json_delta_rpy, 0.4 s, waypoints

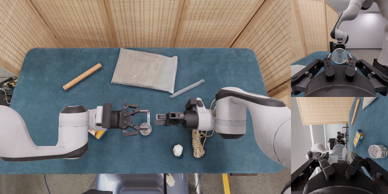R 428 -39 182, -10 99 1, -1 1 -100, 78. L 424 9 184, 10 -99 0, -99 -10 0, 56. Camera 263 -6 860, 36 3 -93, 10 -100 0

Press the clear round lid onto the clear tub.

{"right": {"position": {"x": -1.9, "y": 25.0, "z": 0.6}, "rotation": {"roll": -0.4, "pitch": 0.1, "yaw": 0.4}}, "left": {"position": {"x": -0.2, "y": -0.1, "z": 0.1}, "grip": 0.19}}
